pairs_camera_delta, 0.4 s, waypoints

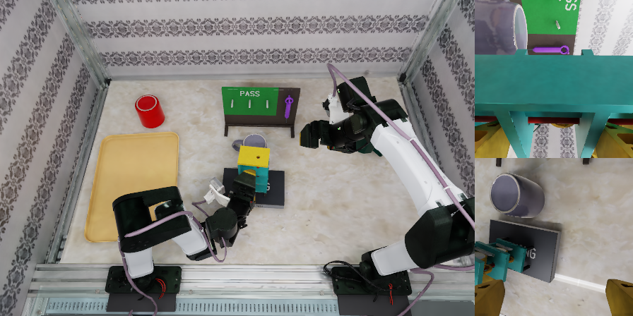R 212 -37 889, -35 20 91, 94 11 33, 73. L 39 58 926, 40 -78 47, -3 -53 -85, 58. Camera 963, -3 -51 -86

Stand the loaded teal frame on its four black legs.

R: position x=-1 y=+1 z=+0 rotation rx=-0.6 ry=+0.2 rz=-0.2 grip=+1 | L: position x=+0 y=+0 z=+0 rotation rx=+0.5 ry=-0.5 rz=+0.5 grip=-13
